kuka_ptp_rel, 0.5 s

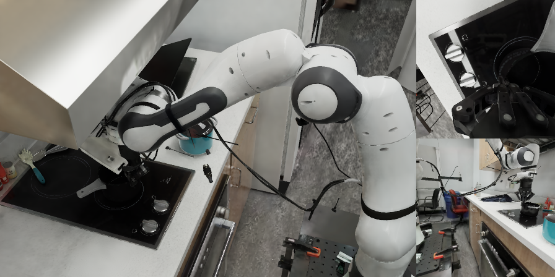R joints -25 27 25 -99 -12 123 115, 659 -41 271, 0 2 -100, 93 -36 -1, 3. Camera 195 696 1176, 24 -71 -66, -95 -31 0

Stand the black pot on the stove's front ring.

PTP_REL {A1 1.89, A2 -0.22, A3 -2.12, A4 0.15, A5 1.15, A6 0.07, A7 -0.65}
GRIP(0.0)
